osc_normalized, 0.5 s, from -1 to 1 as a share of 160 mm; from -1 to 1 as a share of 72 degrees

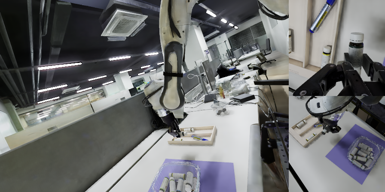R 538 -70 117, 6 -30 -95, -21 93 -31, 23. Camera 138 466 434, 71 -70 -6, -67 -64 -38

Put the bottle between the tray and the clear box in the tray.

[0.346, -0.614, -0.194, -0.036, -0.023, -0.084, 1.00]
